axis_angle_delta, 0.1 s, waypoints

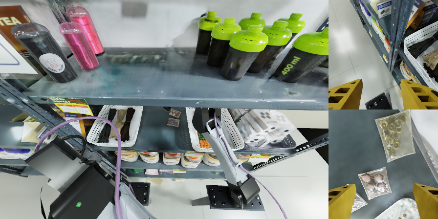R 477 23 65, 20 -4 -98, 78 -60 18, 76. L 57 351 217, 32 69 -64, 88 -47 -6, 48. Camera -40 55 603, 66 3 -75, 3 -100 -1

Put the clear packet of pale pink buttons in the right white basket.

right position: -2.8 -1.8 -0.8; rotation: 0.10 0.87 0.48 12.0; gripper: 7.6
left position: -0.1 0.1 0.0; rotation: 0.31 -0.17 0.94 0.3; gripper: 4.8
